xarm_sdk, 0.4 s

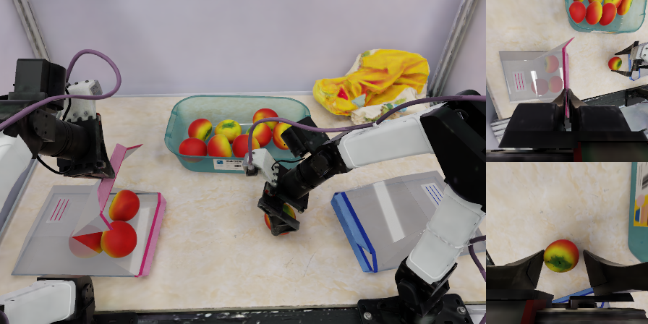R 237 -78 38, 15 57 -81, 97 -26 -1, 85. L 209 246 222, 59 -27 -76, -14 -96 24, 4. Camera -332 30 750, 72 -4 -69, -6 -100 0
right.set_servo_cartesian([237.1, -78.1, 37.9, -179.5, -36.4, 74.7])
right.set_gripper_position(839)
left.set_servo_cartesian([208.6, 245.7, 222.1, 162.2, -37.5, 3.0])
left.set_gripper_position(40)

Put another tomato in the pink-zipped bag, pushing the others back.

right.set_servo_cartesian([232.4, -82.5, 23.7, -179.8, -34.6, 74.3])
right.set_gripper_position(850)
left.set_servo_cartesian([208.5, 245.7, 222.0, 162.2, -37.4, 3.0])
left.set_gripper_position(0)
